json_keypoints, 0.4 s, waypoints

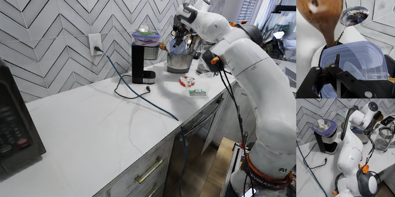R 698 -571 222, 58 -17 -80, 42 -78 47, 77. Camera 150 513 458, 49 -69 -53, -80 -60 5
{"arm": {"points": [628.7, -549.7, 317.7, 677.8, -532.8, 199.1, 718.4, -608.4, 245.0]}}

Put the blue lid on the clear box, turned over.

{"arm": {"points": [614.2, -525.1, 356.7, 662.9, -517.2, 243.5, 686.5, -565.7, 265.2]}}
